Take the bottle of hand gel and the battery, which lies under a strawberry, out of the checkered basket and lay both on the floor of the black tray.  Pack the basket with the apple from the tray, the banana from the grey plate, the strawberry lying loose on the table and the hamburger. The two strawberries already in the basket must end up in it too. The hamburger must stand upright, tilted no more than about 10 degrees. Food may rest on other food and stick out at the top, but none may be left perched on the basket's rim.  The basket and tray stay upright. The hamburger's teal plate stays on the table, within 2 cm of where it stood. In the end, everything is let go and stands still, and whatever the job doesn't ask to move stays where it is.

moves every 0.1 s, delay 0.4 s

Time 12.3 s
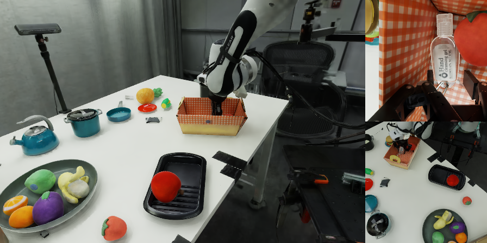C529 R538613460500597524502524403046e581472373

R501504499500501499467
R501504499500501499467
R501504499
R501504499
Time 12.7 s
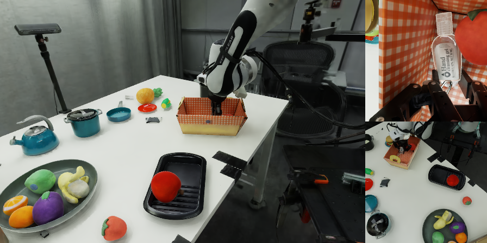C529 R538613460499597524502524403033e581472373

R501504499
R501504499
R501504499
R501504499
R501504499
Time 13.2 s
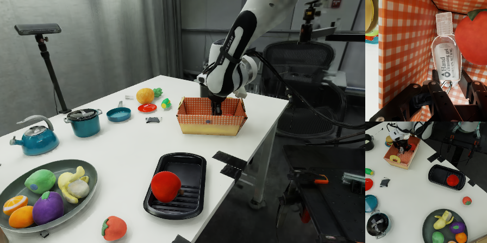C529 R538613460500597524502524403033e581472373

R501504499
R501504499
R501504499
R501504499
R501504499
R501504499
R501504499
R501504499
R501504499
R501504499
R499495501
R496487502
R492472502
R487457502
R480438492499508500490
R475424481499515500490
R472423461499525500490
R472429445499531501490
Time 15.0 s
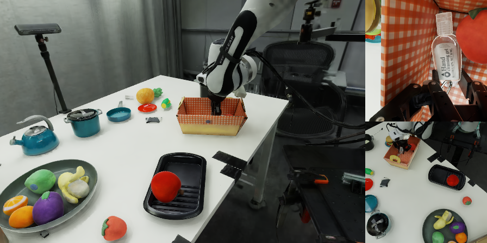C529 R537612460500597525502525403033e581471372

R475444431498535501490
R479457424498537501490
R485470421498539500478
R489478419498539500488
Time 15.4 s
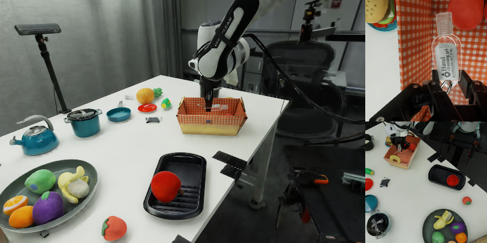C529 R529596456505597525486526404033e582466363

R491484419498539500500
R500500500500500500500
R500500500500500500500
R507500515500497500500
